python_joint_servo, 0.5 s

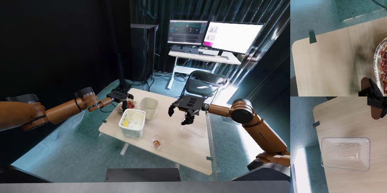R joints 111 -76 82 106 -142 47 -16, 499 -252 141, -22 -1 -97, -95 -22 22, 89, tips -94 -65 156, -131 -158 152, -107 -178 150, -37 -90 43, -18 -109 35. L joints -127 -61 -52 82 3 -34 128, 707 160 37, -25 -11 -96, 94 19 -27, 122, tips -84 50 164, -166 191 127, -136 209 130, -37 90 42, -18 109 36. Torso joints 333. Base. Camera 92 -1 697, 76 -2 -65, -1 -100 2
right.servo_j([1.938, -1.319, 1.435, 1.843, -2.473, 0.820, -0.277])
right.gripper.move(0.089)
right.move_thumb(-0.094, -0.065, 0.156)
right.move_index(-0.131, -0.158, 0.152)
right.move_middle(-0.107, -0.178, 0.150)
right.move_ring(-0.037, -0.090, 0.043)
right.move_little(-0.018, -0.109, 0.035)
left.servo_j([-2.225, -1.073, -0.916, 1.437, 0.047, -0.598, 2.241])
left.gripper.move(0.122)
left.move_thumb(-0.084, 0.050, 0.164)
left.move_index(-0.166, 0.191, 0.127)
left.move_middle(-0.136, 0.209, 0.130)
left.move_ring(-0.037, 0.090, 0.042)
left.move_little(-0.018, 0.109, 0.036)
torso.move(0.333)
base.move(0.000, 0.000, 0.000)

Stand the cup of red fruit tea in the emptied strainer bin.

right.move_index(-0.132, -0.158, 0.151)
right.move_middle(-0.107, -0.179, 0.150)
left.servo_j([-2.215, -1.054, -0.911, 1.483, 0.035, -0.632, 2.237])
left.gripper.move(0.151)
left.move_thumb(-0.093, 0.047, 0.167)
left.move_index(-0.183, 0.207, 0.115)
left.move_middle(-0.158, 0.231, 0.112)
left.move_ring(-0.037, 0.091, 0.042)
